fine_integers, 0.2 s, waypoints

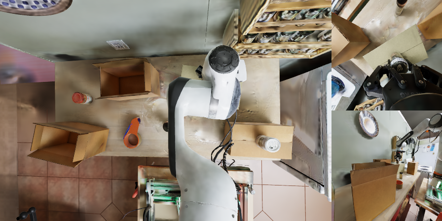R 561 -64 240, -2 1 -100, 63 78 -1, 55. Camera 449 -2 1062, 1 14 -99, 0 -99 -14
56060,-6365,24000,-10341,-29410,21,5532

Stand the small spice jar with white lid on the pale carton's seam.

55810,-6302,23498,-10382,-29597,-41,1464
